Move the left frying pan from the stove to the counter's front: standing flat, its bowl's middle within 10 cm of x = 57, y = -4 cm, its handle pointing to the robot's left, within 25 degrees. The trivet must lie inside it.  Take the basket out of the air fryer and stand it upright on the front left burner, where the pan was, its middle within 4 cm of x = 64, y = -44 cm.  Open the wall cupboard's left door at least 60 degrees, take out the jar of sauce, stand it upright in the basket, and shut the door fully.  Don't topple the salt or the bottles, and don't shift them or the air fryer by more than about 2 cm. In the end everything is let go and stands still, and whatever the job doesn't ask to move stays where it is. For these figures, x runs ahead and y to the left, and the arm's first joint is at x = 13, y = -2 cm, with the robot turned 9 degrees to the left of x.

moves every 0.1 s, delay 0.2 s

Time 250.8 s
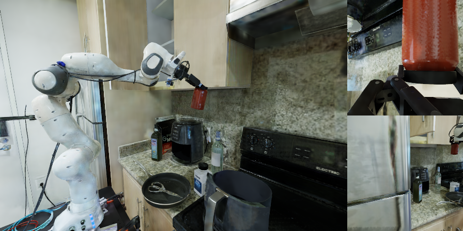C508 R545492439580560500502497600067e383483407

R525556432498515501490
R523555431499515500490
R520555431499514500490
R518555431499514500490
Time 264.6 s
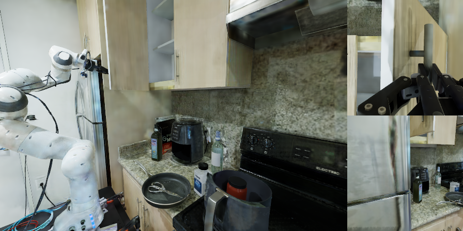C508 R389457521580534550447500585013e337508392

R502501502499499500487
R502501502
R502501502
R502501502
R502501502
R507501500
R511501497
R523501490499498500490
R535501483
R552501475499498500490
R566501468500498500490
R578501467
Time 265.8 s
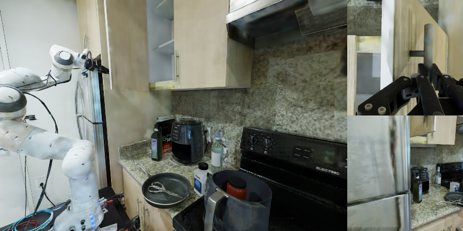C508 R394457519578535552445500583013e338508388

R585501469501499499490
R587501475
R585501481501498498490
R583501488500497498490
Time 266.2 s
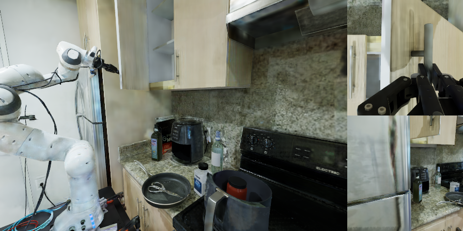C508 R415457509577535553444500583013e341506382

R580501493500496499490
R578501500500496500490
R578501504500496501490
R577501510500496501490
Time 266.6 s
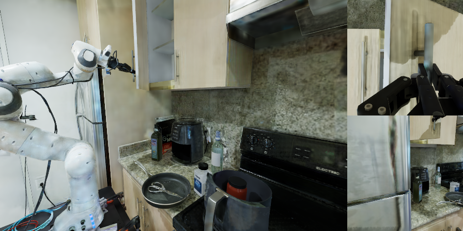C508 R440457506577533554442501582013e347502381

R577501514500496501490
R576501520500497501490
R575501524499497502490
R569501526499498502490
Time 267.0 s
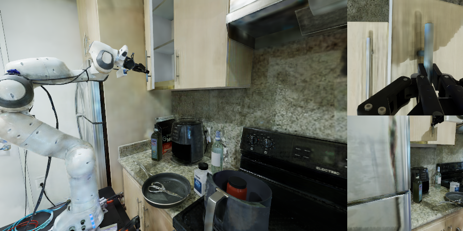C508 R462457509575532558439501579013e357494386

R564501528499498502490
R553501525
R543501522
R530501516
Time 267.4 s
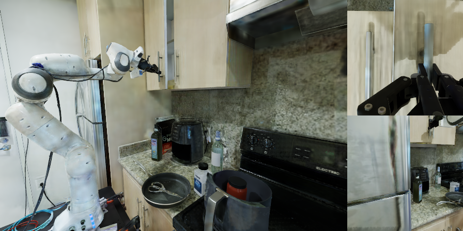C508 R481457516574532560437500578013e368487393

R520501511
R514501507498500502490
R510501506
R510501505
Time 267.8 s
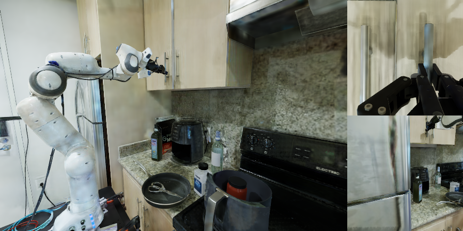C508 R488457520573532560437500577013e375484398

R510501505
R510501506
R511501506
R510501505
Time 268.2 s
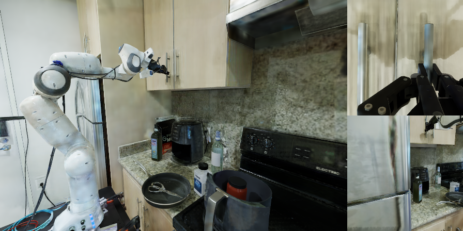C508 R491457522573533560436500577013e377484399

R510501505499500501490
R510501505
R510501505
R510501505
R510501505
R510501505
R510501505
R510501505
R510501505
R510501505499500501531
R510501505499500501531
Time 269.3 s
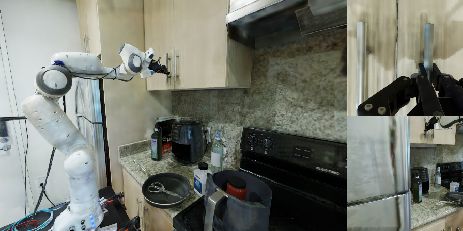C508 R492457522573533560436500577013e379483400

R510501505499500501530
R507496502500500500521
R503491499500500499513
R500491498
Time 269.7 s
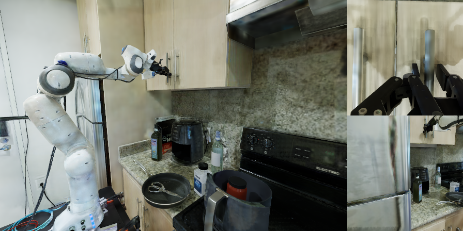C508 R494460524572535560436501577039e380483401

R499494498
R499498498
R499501498
R499502498
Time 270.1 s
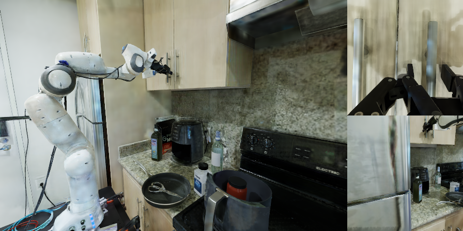C508 R494457524572534560436501577043e381483401

R499502498
R499502498
R499502498
R493502494
R488502489
R475502478500500501510
R462503468500500501510
R453505460500500501523
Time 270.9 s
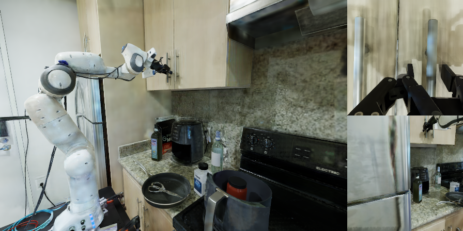C508 R493456523572534560436501577046e379483400

R448507455500500501516
R453509457500500501526
R459510461500500501517
R470511469500500501515
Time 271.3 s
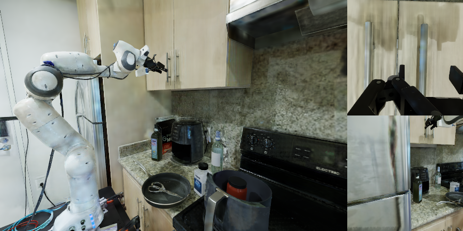C508 R483455516573533560436501577068e371486395

R478511476500499501506
R487511484500499502505
R493510490
R496509493
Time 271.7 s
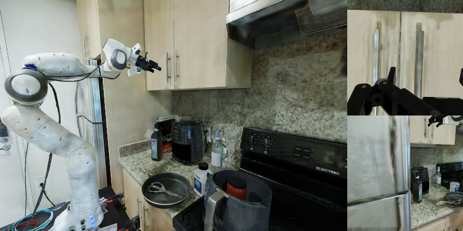C508 R474455508573533559437502577087e363490388

R497507495
R497506495
R497506495
R497505496
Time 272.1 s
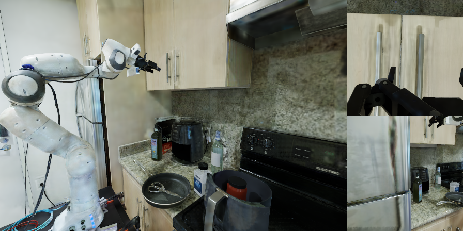C508 R474456507573534559437502578087e362490387

R497504497
R497502498
hold
hold
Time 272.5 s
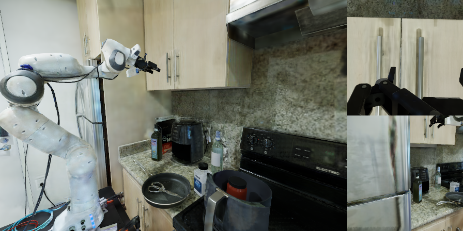C508 R473457506572535560436500577087e363491385

hold
R501499501
R502499501
R502499501
R502499501
R502499501
R502499501
R502499501
R501499501
R501499501
R501498501
R501498501
R501498501
R501498501
R501498500
R501498500
R500498500
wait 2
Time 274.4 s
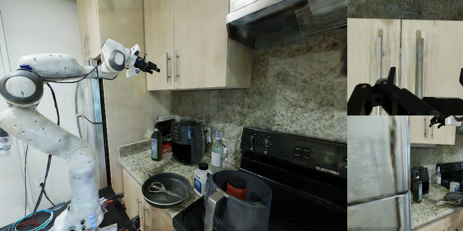C508 R473457506572535560436500577087e362491385

hold
hold
hold
hold
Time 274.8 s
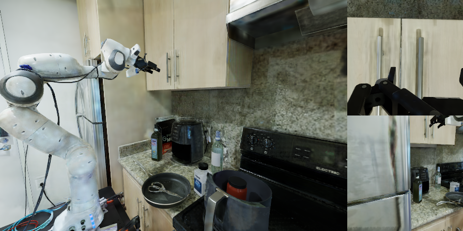C508 R473457506572535560436500577087e362491385

hold
